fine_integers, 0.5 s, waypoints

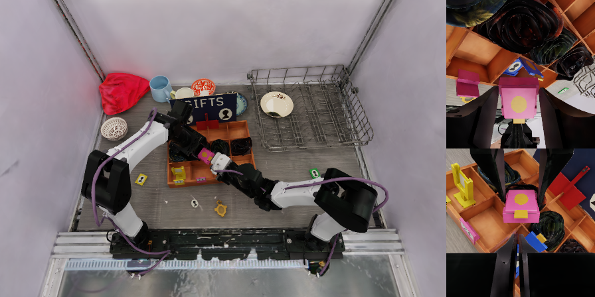R 250 31 135, 67 71 -23, 74 -59 33, 0. L 306 93 123, 20 -28 -94, 74 -59 33, 47. Camera -167 -5 978, 50 1 -87, -1 -100 -2
24971,3101,13535,-18867,-12405,-17416,0,30642,9266,12342,25332,11922,880,4673

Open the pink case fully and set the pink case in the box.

26197,4292,13401,-18868,-12445,-17448,0,30650,9279,12337,25363,11904,865,56
